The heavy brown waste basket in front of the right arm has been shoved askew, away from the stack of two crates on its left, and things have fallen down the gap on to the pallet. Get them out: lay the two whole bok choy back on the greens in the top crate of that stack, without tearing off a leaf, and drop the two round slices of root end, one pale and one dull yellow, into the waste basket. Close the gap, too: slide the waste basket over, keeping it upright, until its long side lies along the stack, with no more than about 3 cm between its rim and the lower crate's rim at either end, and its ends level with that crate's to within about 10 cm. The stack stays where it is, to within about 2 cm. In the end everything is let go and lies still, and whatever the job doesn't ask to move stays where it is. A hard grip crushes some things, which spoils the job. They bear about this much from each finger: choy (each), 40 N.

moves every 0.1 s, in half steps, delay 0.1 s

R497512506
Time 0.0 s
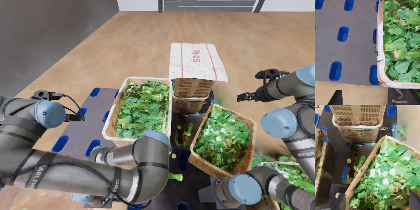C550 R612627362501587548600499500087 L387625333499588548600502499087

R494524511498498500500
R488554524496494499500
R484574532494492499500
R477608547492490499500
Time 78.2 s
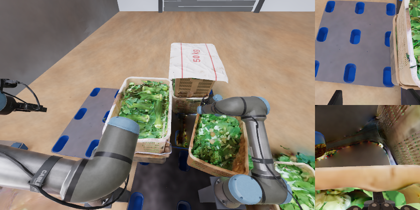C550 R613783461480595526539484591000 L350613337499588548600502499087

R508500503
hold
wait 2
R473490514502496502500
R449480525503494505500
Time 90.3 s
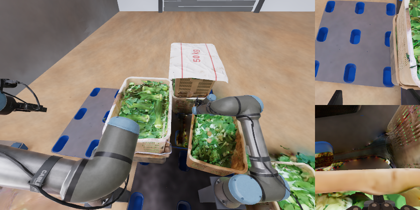C550 R596783460477594524528483594000 L350613337499588548600502499087

R500500500500500500500
R513504508
R515502517
R506502501
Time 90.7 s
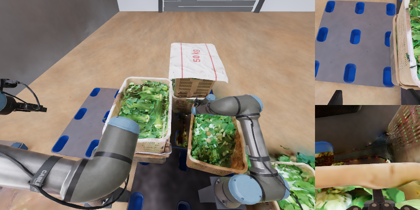C550 R596783460477595524528483594000 L350613337499588548600502499087

hold
hold
R507502528502496502500
R515504555503492505500
R491496539501492504500
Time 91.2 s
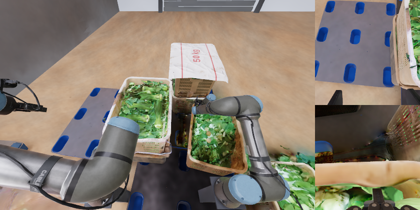C550 R597783463476594524527483595000 L350613337499588548600502499087

R461488501
R439480475
R439472479
R500500500500500500500
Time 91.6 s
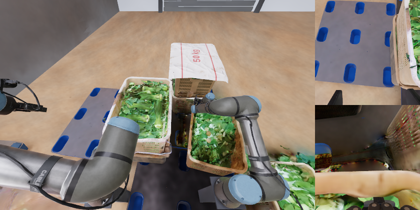C550 R594783464475594523525484595000 L350613337499588548600502499087

R500500500
R533510520
R525504519
R506502501
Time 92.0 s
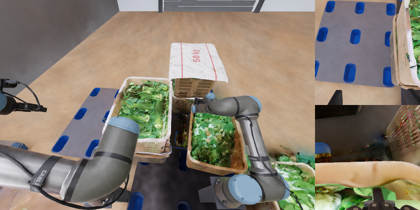C550 R595783465476594523525484595000 L350613337499588548600502499087

hold
hold
R477492490502496502500
R457484480503492505500
R439476475504492503500
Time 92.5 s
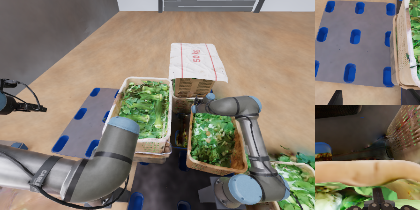C550 R593783463475594523524484596000 L350613337499588548600502499087

R439472477
R429472477
R500500500500500500500
R500500500
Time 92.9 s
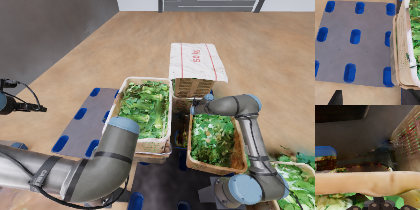C550 R588782459475594522523483596000 L350613337499588548600502499087

R518502513
R517498519
R508504501
hold
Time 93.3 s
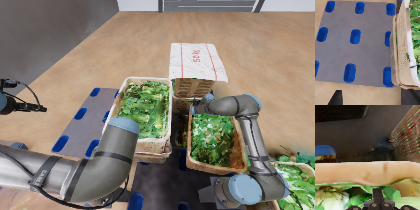C550 R590782460475594523523483596000 L350613337499588548600502499087

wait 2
R504510523500496502500
R508518544501492504500
R487506530502494502500
R461490493
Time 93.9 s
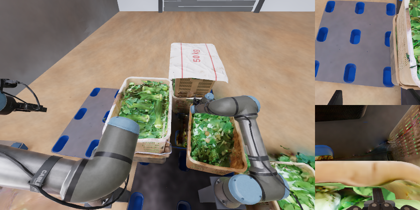C550 R591784465473594522520483596000 L350613337499588548600502499087

R440478471
R439472477
R500500500500500500500
R500500500
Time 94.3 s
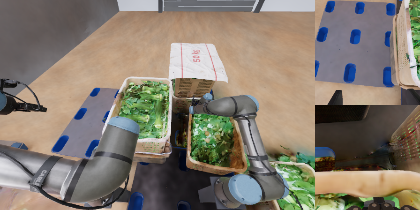C550 R586783462474594522521483596000 L350613337499588548600502499087

R529510521
R518506515
R506502503
hold
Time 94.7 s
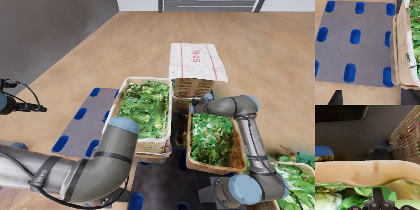C550 R588784463474594522521483596000 L350613337499588548600502499087

hold
R477492490500496502500
R457484478502494502500
R440476471
R440472473
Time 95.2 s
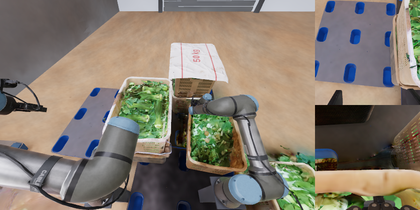C550 R584783461473594522519483597000 L350613337499588548600502499087

R500500500500500500500
R500500500
R529510521
R512504512
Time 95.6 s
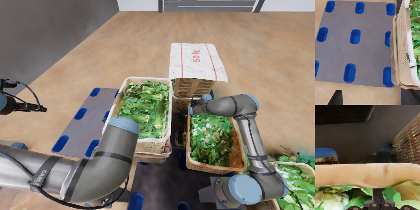C550 R585782460474594522519483597000 L350613337499588548600502499087

R508504503
R500500500
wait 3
R480492488500496502500
R457484478499494504500
